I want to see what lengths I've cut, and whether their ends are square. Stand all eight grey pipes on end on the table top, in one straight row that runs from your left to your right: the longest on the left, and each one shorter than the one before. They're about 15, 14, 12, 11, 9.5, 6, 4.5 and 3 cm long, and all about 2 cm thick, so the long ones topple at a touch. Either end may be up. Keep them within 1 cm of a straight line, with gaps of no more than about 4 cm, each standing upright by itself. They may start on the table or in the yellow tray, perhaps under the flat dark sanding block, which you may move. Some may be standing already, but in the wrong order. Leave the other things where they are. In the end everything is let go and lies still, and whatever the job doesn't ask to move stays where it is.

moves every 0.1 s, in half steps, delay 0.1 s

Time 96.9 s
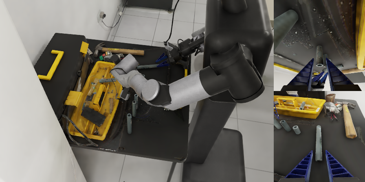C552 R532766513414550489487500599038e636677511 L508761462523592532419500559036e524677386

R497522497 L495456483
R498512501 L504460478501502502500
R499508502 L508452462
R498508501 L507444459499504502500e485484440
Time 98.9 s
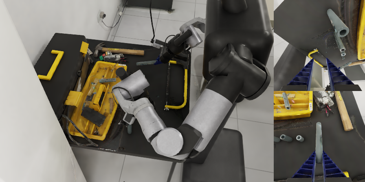C552 R529752503441580515524499597019e622678522 L515732407522593530420500560037e532666329

R476446445492524479490 L496514435
R478448446490526480490e403564438 L488516437
R480450443488526481490e399552431 L486518435
R480454445489528482490 L481518435500496500500e527496480
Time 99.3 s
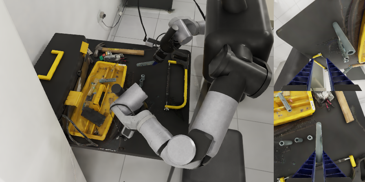C552 R526743491461590519542499591019e602689514 L514735394522592531420499560037e538662322

R482458445487528483490 L479520435e523500485
R487458454493526481490e304378592 L476520438
R489456453492530479490e338394538 L474520439499498498500
R489460449491530482490e385430498 L473520443
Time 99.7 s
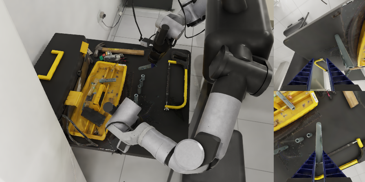C552 R525735479478596515561501579019e572679522 L509739381522592532420499559037e541661318

R488466445488528487490 L474520445
R496474437484530488490 L477514455
R496476437484532488490e459484472 L481510464500500500500
R498480436484530488490e466486475 L484506473
